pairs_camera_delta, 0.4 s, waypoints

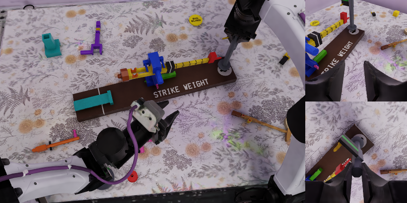R 230 -179 766, 23 -3 97, 88 43 -19, 16. L 43 18 705, 71 -64 27, 70 65 -29, 30. Camera 813, -1 -42 -91

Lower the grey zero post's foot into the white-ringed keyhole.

R: position x=+3 y=+2 z=-4 rotation rx=-0.4 ry=+0.7 rz=+0.2 grip=-16 | L: position x=-6 y=-7 z=-12 rotation rx=+1.7 ry=+2.1 rz=-3.1 grip=+1
